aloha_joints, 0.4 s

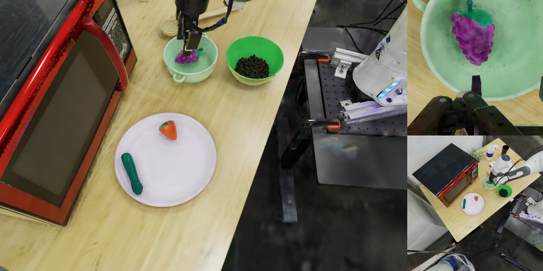R joints 2 9 -1 -136 14 158 -33, 559 11 101, 19 8 -98, -33 94 2, 58. Camera 464 547 637, 4 -45 -89, -100 -8 0
[0.036, 0.160, -0.024, -2.370, 0.238, 2.755, -0.571, 0.66]

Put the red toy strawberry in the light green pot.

[0.214, 0.196, -0.086, -2.295, 0.044, 2.663, 0.102, 0.67]
